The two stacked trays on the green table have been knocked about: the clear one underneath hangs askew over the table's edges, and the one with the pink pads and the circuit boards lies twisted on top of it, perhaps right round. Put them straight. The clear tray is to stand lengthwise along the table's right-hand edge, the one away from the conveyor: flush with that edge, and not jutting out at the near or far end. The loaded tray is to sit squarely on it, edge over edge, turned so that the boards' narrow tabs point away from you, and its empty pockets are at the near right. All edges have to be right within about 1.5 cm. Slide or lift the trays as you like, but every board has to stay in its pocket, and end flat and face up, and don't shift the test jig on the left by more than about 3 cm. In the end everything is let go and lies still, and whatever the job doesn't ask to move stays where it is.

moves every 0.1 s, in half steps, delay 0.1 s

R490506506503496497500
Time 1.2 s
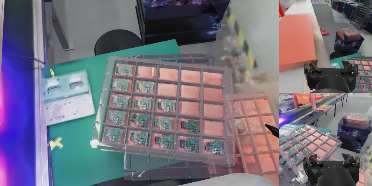C564 R601687327456561566583499556090e623650186 L405614316506557582600495496089e436560177

R482510514505492491500
R453522526507484481500e526462524
R429532536510476474500e540452541
R403550535505466468500
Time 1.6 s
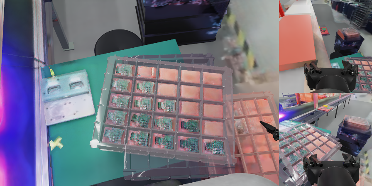C564 R596690332458561567578487561090e627648190 L405614316506557582600495496089e436560177

R390552542503462466500
R380548543500462469500
R376548540496464470500
R375548537491464473500e557460674
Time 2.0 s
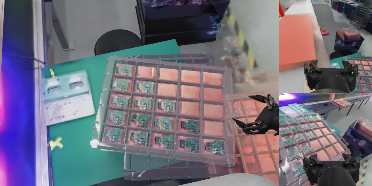C564 R578700340459570559558470576090e638642209 L405614316506557582600495496089e436560177

R372546534489464474500e542464695
R374548533486466477500
R374544535483468481500
R376542535480466490500
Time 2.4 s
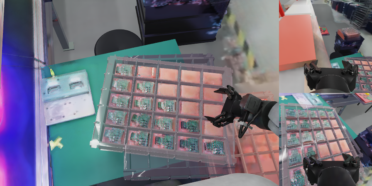C564 R553710348462583541532470590090e644637247 L405614316506557582600495496089e436560177

R420528519487478496500
R469510508496492499500
R496502501
hold
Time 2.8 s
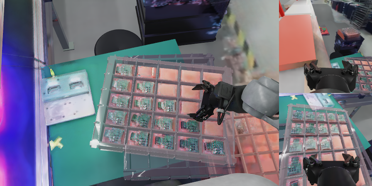C564 R543713350459585532523475594090e642636265 L405614316506557582600495496089e436560177

hold
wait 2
R493502502498500499500
R487504503497498497500
R469510506491496493500
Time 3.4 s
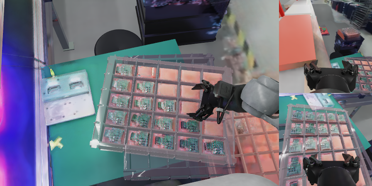C564 R542714351459586531522476595090e640634269 L405614316506557582600495496089e436560177

R455512512488496492500
R443508523485496487500e434386623
R439508531483494485500e415380630
R439510531486490484500
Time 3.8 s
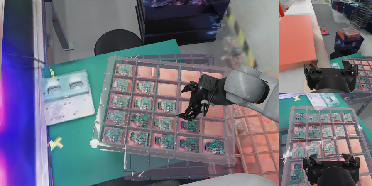C564 R533718351461590520520487597090e634624283 L405614316506557582600495496089e436560177

R438520522485490487500
R440522514484490489500
R444520513484492491500e400444574
R460514509490494493500e417444551
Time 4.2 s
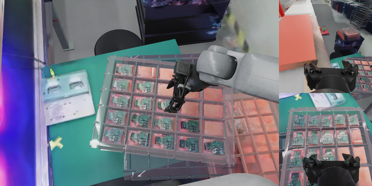C564 R521721355467594507514497599090e617612302 L405614316506557582600495496089e436560177

R482510512496496493500
R491504504
R496502501e488488505
Re493490502
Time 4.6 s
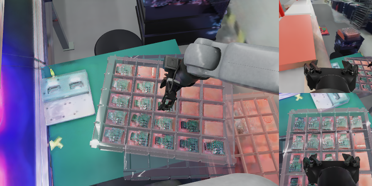C564 R517722356470595503512501599090e607606308 L405614316506557582600495496089e436560177

hold
hold
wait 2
R499512502
R499522502
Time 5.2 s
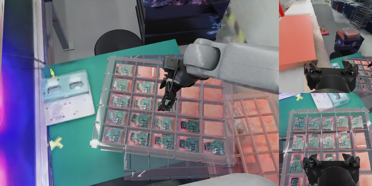C564 R517722357470595503512501599090e605605308 L405614316506557582600495496089e436560177

R501538498e473488513
R501548496e464486517
R507544498
R504534499
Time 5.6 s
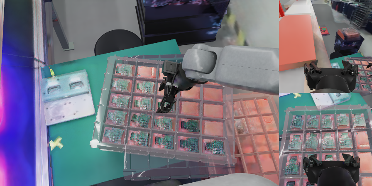C564 R517730357469595503512500599090e601603311 L405614316506557582600495496089e436560177

R503524497e474488509
R503516497e471478506
R504506499
hold
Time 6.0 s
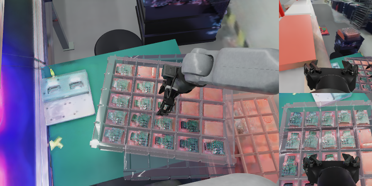C564 R517733357470595503512501599090e598602312 L405614316506557582600495496089e436560177

hold
hold
R500500500500500500460
R500500500500500500460
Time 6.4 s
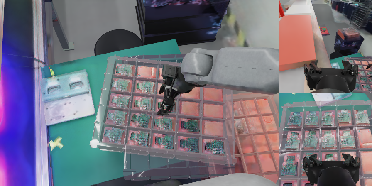C564 R517733357470595503512501599085e597602312 L405614316506557582600495496089e436560177

R500500500500500500460
R501500498500500500460
R500500500500500500460
R500500500500500500460
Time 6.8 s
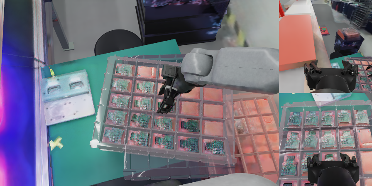C564 R517733357470595503512501599074e597601312 L405614316506557582600495496089e436560177

R500492500
R500482500
R498472499
R495466503e484462489
R496476505e483468493
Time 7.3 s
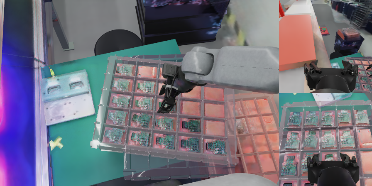C564 R518731356470595502512501599074e597600311 L405614316506557582600495496089e436560177

R498488506
R497496503
R495496503
R495496503
R495496503
R495496503
R497496503
R498496501
hold
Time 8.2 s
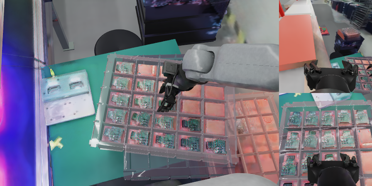C564 R518729356470595503512501599074e596596311 L405614316506557582600495496089e436560177

hold
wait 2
R499500502500504500490
R501500502500508500490
R503500505500520500490
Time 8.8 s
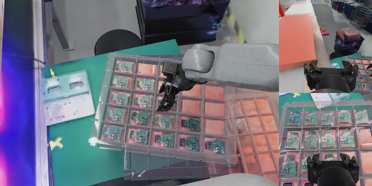C564 R517728357470595504514501599074e595596310 L405614316506557582600495496089e436560177

R502502507500530500490e486482498
R502500509500540500490e482478497
R508502508499548498490
R509502507499552498490
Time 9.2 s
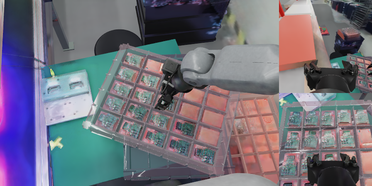C564 R518728360472595513543500590074e594594310 L405614316506557582600495496089e436560177

R505502505500552500490e481484501
R507504504500552500490e470478502
R515502506499550496490
R513502504499548498490
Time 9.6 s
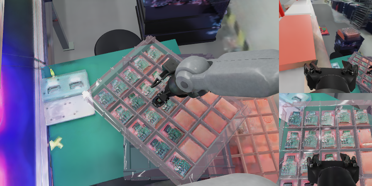C564 R519728361478595521571501570074e592592310 L405614316506557582600495496089e436560177

R507500504500544500490
R506502500500540500490
R509504498499538498490
R509504498499534498490
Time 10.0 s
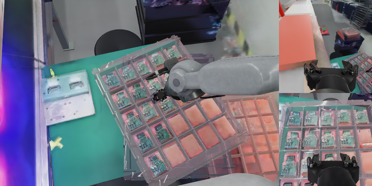C564 R521728362487595528592501539074e589593311 L405614316506557582600495496089e436560177

R506504500501532498490e513530512
R506504500500532500490e525544513
R504508493497534503490
R507506496498534501490
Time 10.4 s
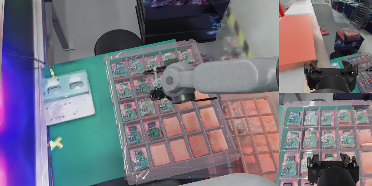C564 R522728363494595530598501519074e591597313 L405614316506557582600495496089e436560177

R509502498498532499490e549592516
R505506495498534501490e552606515
R506508493497536503490
R504510493497534503490
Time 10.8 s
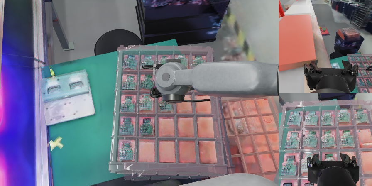C564 R524727363502595531600500495074e597611316 L405614316506557582600495496089e436560177

R504510493499532502490
R504512493500526500490
R504514493498520499490e502550507
R504512495498514499490e505550504
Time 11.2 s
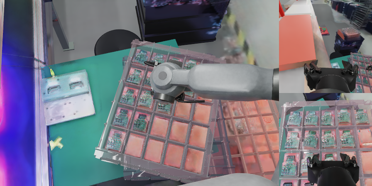C564 R525728362508595530596501473074e599621318 L405614316506557582600495496089e436560177

R501512496498512501490
R503518497498506499490
R502522499
R501522498e506540500
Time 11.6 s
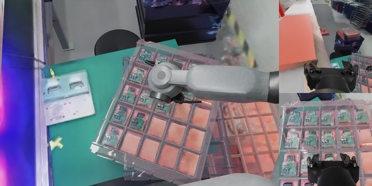C564 R525731362509595529594501467074e599627318 L405614316506557582600495496089e436560177

R503518497e509544498
R502514494
R503508497
hold
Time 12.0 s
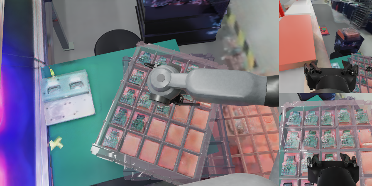C564 R525733362509595529594501467074e600632318 L405614316506557582600495496089e436560177

hold
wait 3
R502500499500500500514
R502500499500500500513
R502488499500500500511
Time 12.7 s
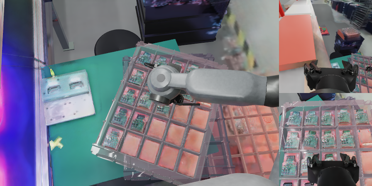C564 R525733362510595529594501467078e600632318 L405614316506557582600495496089e436560177

R501478498e507508496
R504448495e520498489
R511430491499498502500
R549440474506488502500
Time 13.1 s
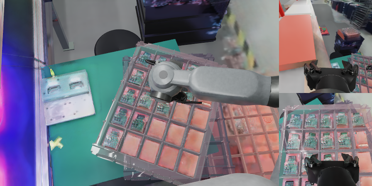C564 R527726362510595529595500467085e604632316 L405614316506557582600495496089e436560177

R586458460510482503500
R613486440508482500500
R616494442508484500500
R616504437506486500500
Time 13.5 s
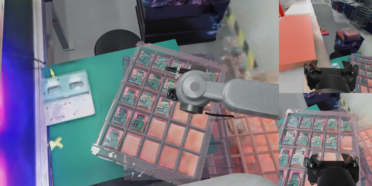C564 R542719354505593536598502481085e621631301 L405614316506557582600495496089e436560177

R617506440506488500500
R613510438506488500500
R611512440506488500500
R594514446504488499500
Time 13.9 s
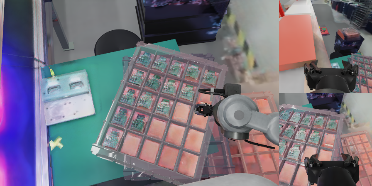C564 R564719344502591542600501494085e639635272 L405614316506557582600495496089e436560177

R580516452504490501500
R553514465504494501500
R537512473502498501500
R511508482
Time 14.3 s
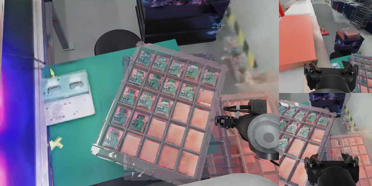C564 R578721338499588547600500503085e645639245 L405614316506557582600495496089e436560177

R503506488
R496504493
R495504495
R495502495
R495502495
R497502497
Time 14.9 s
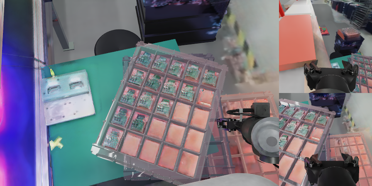C564 R579722337499589547600500502085e645639242 L405614316506557582600495496089e436560177

R499502498
hold
hold
R501504498500500500460
R501508498500500500460
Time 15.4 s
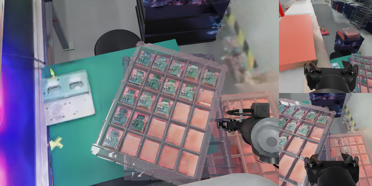C564 R578722336498589546600501503080e645639242 L405614316506557582600495496089e436560177

R500514500500500500463
R499520502500500500483
R499530502500500500493
R500538500
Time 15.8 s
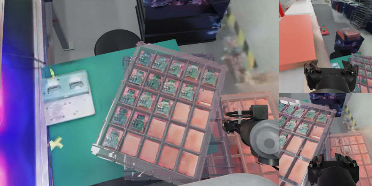C564 R578725336498589546600501503039e645638242 L405614316506557582600495496089e436560177

R501544498
R501546498
R501548498
R501548498
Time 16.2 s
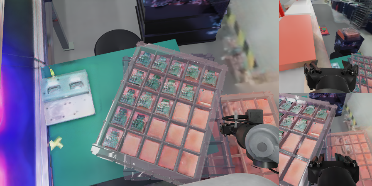C564 R578733336498588547600501502039e645637246 L405614316506557582600495496089e436560177

R501542498
R500538500
R500524500
R500514500
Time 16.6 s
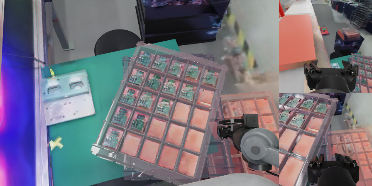C564 R578741336498589546600501502039e645637250 L405614316506557582600495496089e436560177

R499506502
R501502502
hold
hold
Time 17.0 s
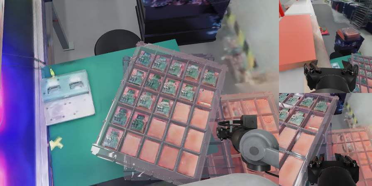C564 R578742336498589546600501503038e645636251 L405614316506557582600495496089e436560177

R501500504
R501500504
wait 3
R500500500501500498462
R500500500501500498462
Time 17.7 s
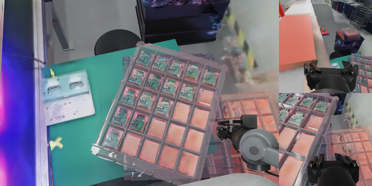C564 R578742336498589546600501503032e645636252 L405614316506557582600495496089e436560177

R499500498500498500474
R499500498500498500482
R499500498500500500482
R498500499500500500482
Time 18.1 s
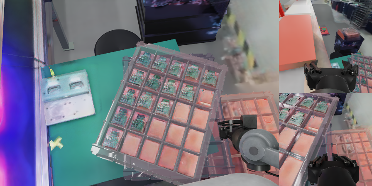C564 R578742336498588547600500503019e645636252 L405614316506557582600495496089e436560177

R500496500
R500494500
R500486500499500496490
R501478502500500494490
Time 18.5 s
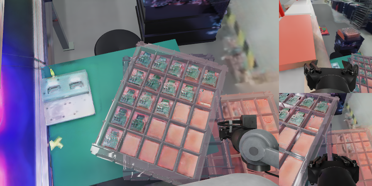C564 R578742336498589546600500503019e645636252 L405614316506557582600495496089e436560177

R492482521502494494490
R486490535501488496490
R476490549502484499490
R470490554504484501490
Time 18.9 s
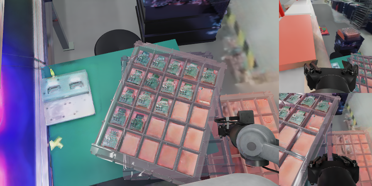C564 R576740340499589545600497509019e644636257 L405614316506557582600495496089e436560177

R468490555504486501490
R468488555504486501490
R465488557504486501490
R465488557502486499490
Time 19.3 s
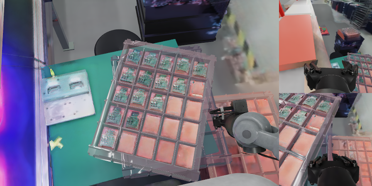C564 R572740347495589545598497517019e642636264 L405614316506557582600495496089e436560177

R466488553502486499490
R465488548504488501490
R475490537504492501490
R482490528504494501490
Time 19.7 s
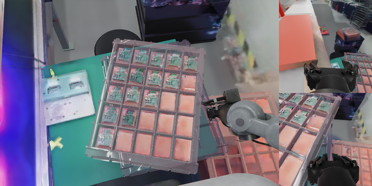C564 R567740355492589544597496525019e640636272 L405614316506557582600495496089e436560177

R489490518
R492490512
R493490510
R493490510
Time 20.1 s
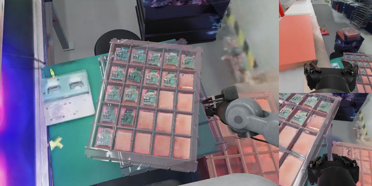C564 R566740357491589545596496526019e639636274 L405614316506557582600495496089e436560177

R493490509
R495490509
R496492507
R496494505
R497496503
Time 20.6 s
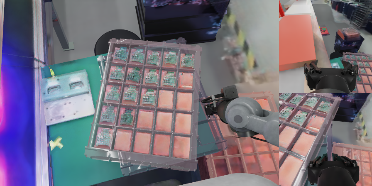C564 R565739358491589545596496526019e639636274 L405614316506557582600495496089e436560177

hold
hold
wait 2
R496500501
R491500502500502500490
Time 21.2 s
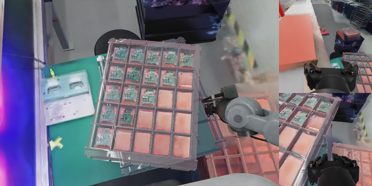C564 R565738358491588546596496527019e639636275 L405614316506557582600495496089e436560177

R482506505
R476510506498500501490
R482514503497498503490
R489514501
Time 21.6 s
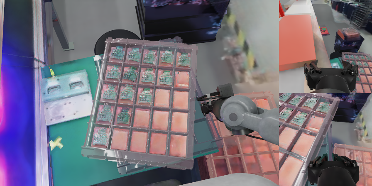C564 R561739359490588546597497526019e637635278 L405614316506557582600495496089e436560177

R496520499499500504490
R499524498498500506490
R505518495
R507510496
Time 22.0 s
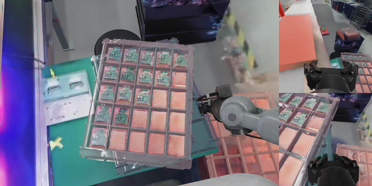C564 R559741360487588545596500527019e637636279 L405614316506557582600495496089e436560177

R507508496
R507508496
R507506496
R507506496
R507506496
R507504498
R505504497
R504504499
R504502499
R504502499
R504502499
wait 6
R502502501498502499521
R502500501498502499521
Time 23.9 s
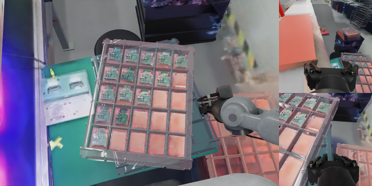C564 R560742359487588545596501526020e637636278 L405614316506557582600495496089e436560177

R500488500500500500518
R488470499501498502505
R489434503
R488404507
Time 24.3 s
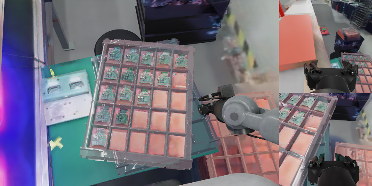C564 R562740358489589543597500526038e637635278 L405614316506557582600495496089e436560177

R448398521501508502500
R411408529497514503500
R368430533495512503500
R358448539498514501500
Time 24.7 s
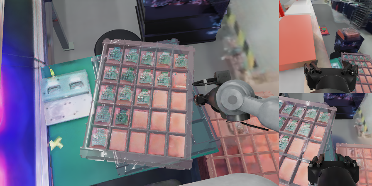C564 R553724361492591541599501516038e633632285 L405614316506557582600495496089e436560177

R351466535496510501500
R350472532496510501500e369466625
R354480531496512499500e363474611
R354482529494512498500
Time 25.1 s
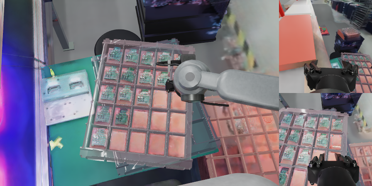C564 R525718369499593538600501501038e609627311 L405614316506557582600495496089e436560177

R371492522494512500500
R391498517496512501500
R425504508496510499500
R448504502498506501500e450526521
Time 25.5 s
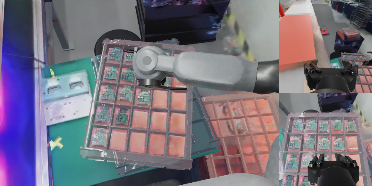C564 R507718373503594534600500490038e590626322 L405614316506557582600495496089e436560177

R470502498e478524510
R481502495
R488496497
R488494497
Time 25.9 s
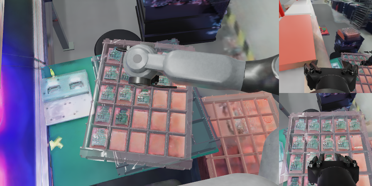C564 R504719373503594534599500489038e586628324 L405614316506557582600495496089e436560177

R488496497
R493498496
R495498496
R497498497
